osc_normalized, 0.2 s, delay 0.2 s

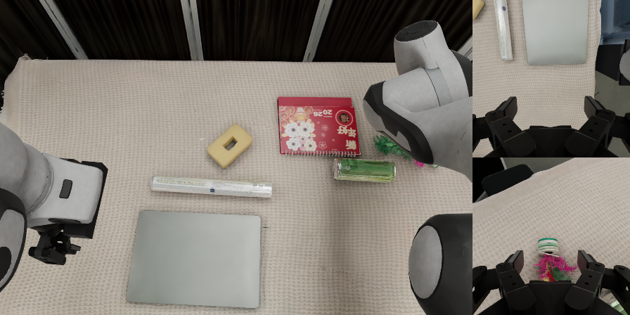R 611 -460 89, -28 -50 -82, -88 48 1, 68. L 330 256 303, -1 3 -100, -100 1 1, 85. Camera 241 -4 855, 36 3 -93, 7 -100 0

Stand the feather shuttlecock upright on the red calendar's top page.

[0.000, -0.001, 0.002, 0.002, 0.004, 0.004, -0.61, 0.000, 0.000, 0.000, 0.000, 0.000, 0.000, -1.00]
